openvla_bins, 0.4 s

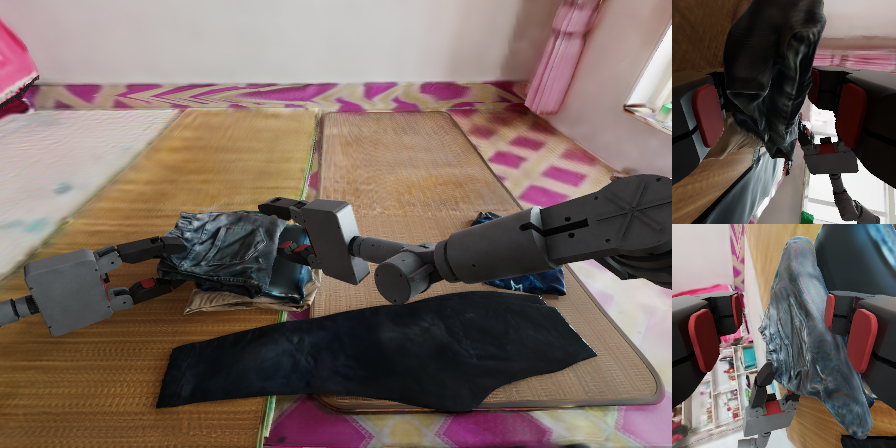R -158 12 845, -69 -11 72, 28 88 39, 106. L -405 92 839, 76 -26 60, 14 -83 -54, 68. Base. Head 0 39. Camera 706, 0 -78 -63

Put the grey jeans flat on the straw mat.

128 128 128 128 128 128 255 129 129 128 127 128 129 9 128 128 128 128 128
